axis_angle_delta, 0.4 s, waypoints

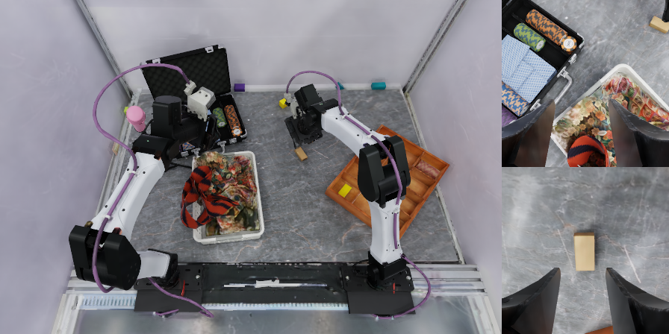R 443 -112 74, 37 17 -91, 42 -91 0, 45. L 369 179 248, 71 -49 -52, -57 -82 0, 52. Camera -155 38 960, 49 3 -87, 1 -100 -2

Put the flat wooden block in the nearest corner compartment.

right position: -0.6 -0.3 -5.8; rotation: -0.21 0.38 0.90 2.1; gripper: 4.4
left position: 0.0 0.0 0.0; gripper: 5.3
